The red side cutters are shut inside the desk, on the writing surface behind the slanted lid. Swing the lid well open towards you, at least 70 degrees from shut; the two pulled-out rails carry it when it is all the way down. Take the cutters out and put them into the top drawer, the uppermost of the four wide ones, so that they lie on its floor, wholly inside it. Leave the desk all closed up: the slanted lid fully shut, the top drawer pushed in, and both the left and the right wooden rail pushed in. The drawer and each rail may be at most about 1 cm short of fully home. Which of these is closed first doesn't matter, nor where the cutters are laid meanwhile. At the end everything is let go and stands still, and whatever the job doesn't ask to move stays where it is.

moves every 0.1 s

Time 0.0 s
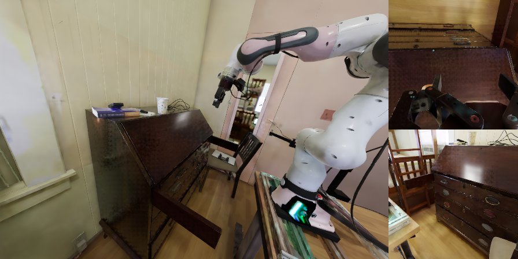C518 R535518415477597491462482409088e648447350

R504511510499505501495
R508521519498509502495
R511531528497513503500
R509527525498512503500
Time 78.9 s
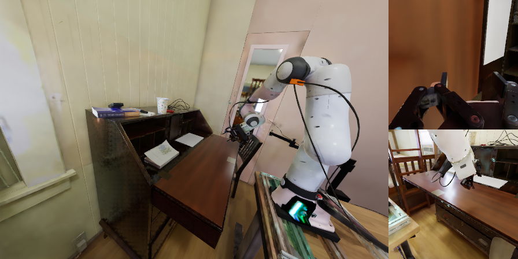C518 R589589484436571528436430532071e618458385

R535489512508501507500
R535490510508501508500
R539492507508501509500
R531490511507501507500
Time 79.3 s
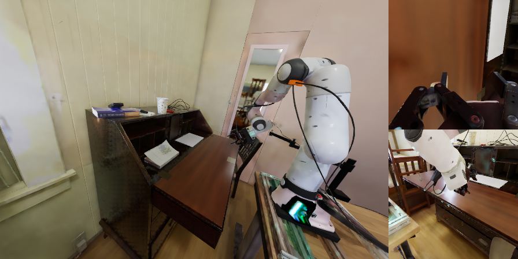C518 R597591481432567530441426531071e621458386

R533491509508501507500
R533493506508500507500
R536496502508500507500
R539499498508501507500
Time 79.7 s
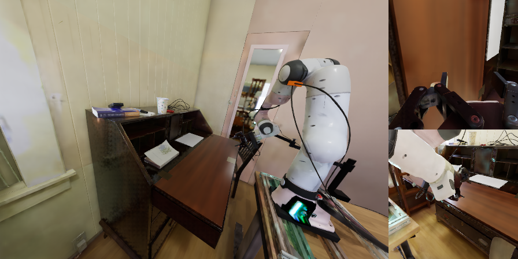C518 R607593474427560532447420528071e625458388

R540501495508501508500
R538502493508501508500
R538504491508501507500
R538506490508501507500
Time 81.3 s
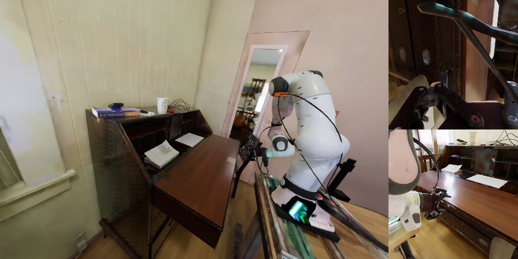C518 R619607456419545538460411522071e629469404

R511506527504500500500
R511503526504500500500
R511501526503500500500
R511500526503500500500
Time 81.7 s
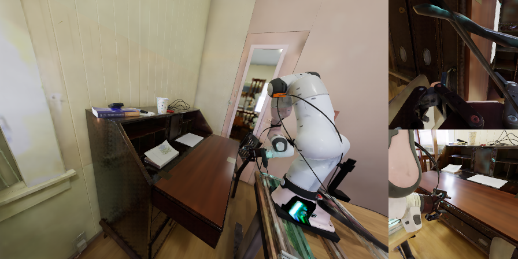C518 R619609456419545538460411521071e628470406

R511499526503500500500
R511499526503500500500
R510499524
R507499519
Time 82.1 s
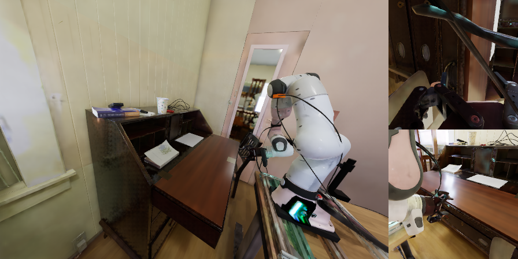C518 R622608460419544539460410520071e629471407

R503500512
R500500506
R498499501
R498499499
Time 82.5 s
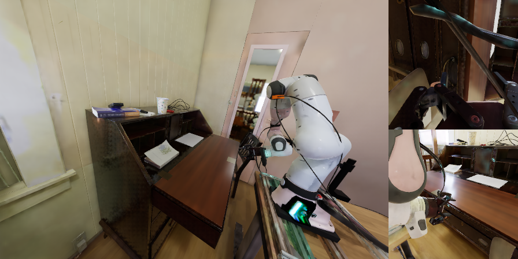C518 R622609462419544539460410518071e630473408

R499498499
R500498499
R500498499
R500498499
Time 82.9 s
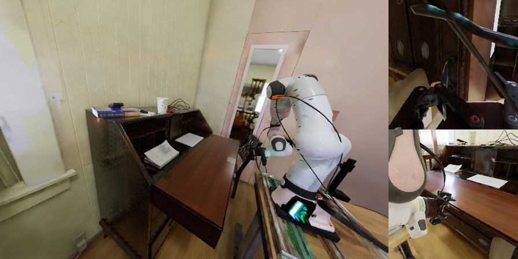C518 R622609462419544539460410519071e629473408

R500498499
R500498499
R500498499
R500498499
R490502503
R480506508
R473509512
R469512514
R472515514
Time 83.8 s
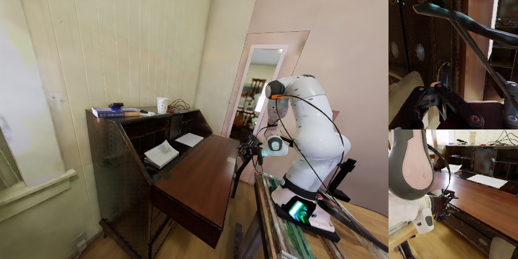C518 R615609465418542539462409518071e627473408

R476517514
R482517512
R486516511
R492511509
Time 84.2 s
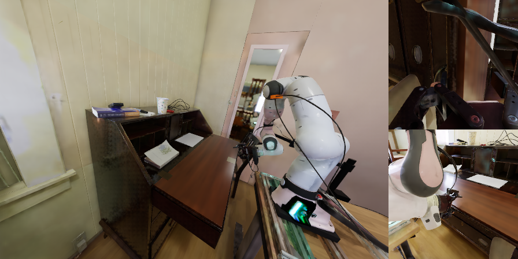C518 R609611467418542539462409518071e624474408

R496507507
R498504505
R498501505
R498497505
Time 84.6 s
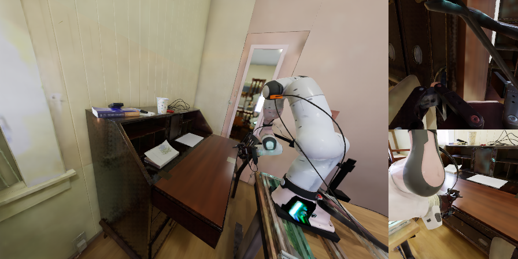C518 R608611468418543538462409519071e624474408

R498493505
R498489505
R497484505
R497476505
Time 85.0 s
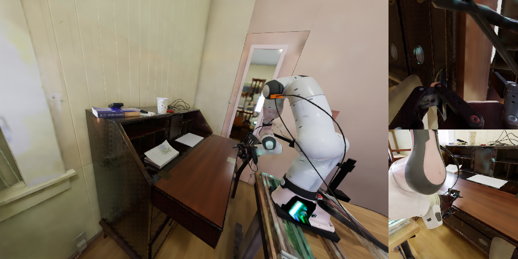C518 R608611468419545538460410520071e623474408

R496468505501500498500
R495459506500500498500
R495449506501500498500
R493438507501501499500
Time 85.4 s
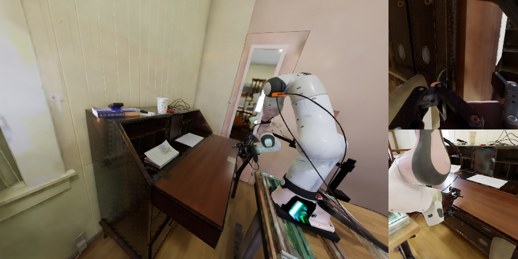C518 R608611468422551535454414523071e622470404

R491429508502502500500
R489422509502502500500
R489430509503502502500
R486427511504502502500
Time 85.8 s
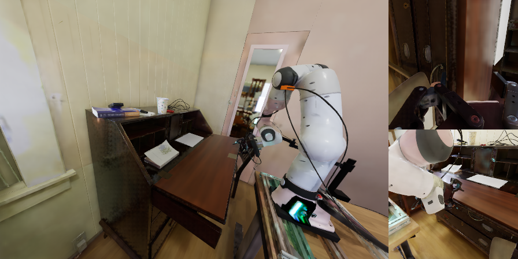C518 R608603468425557533449418525071e624462395

R482424512503502502500
R478419514502501501500
R479427513503501503500
R475423515504501503500
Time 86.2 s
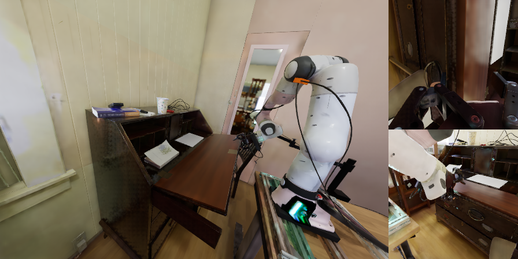C518 R607592469429563532443423528071e629455383

R477434514505501505500
R473431516504500503500
R469427518504500503500
R470434517504500503500
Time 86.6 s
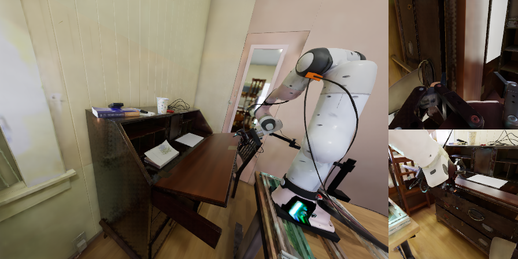C518 R605585470432567531440426530071e633451375

R466428519504500503500
R468436518505500505500
R463432520504499504500
R466439519505499505500
